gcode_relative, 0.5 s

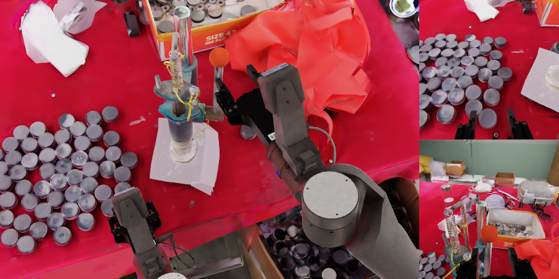R 475 78 347, 83 49 -25, 51 -86 0, 45. L 348 263 66, 75 41 -52, 48 -88 -1, 45. Camera 40 87 1072, 42 3 -91, 8 -100 0

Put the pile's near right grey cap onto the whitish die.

T1 G91 G1 X0.0 Y0.0 Z0.0 A0.0 B0.0 C0.0 S46.4
T2 G91 G1 X-16.6 Y-6.8 Z-7.1 A-0.5 B1.2 C12.2 S46.4
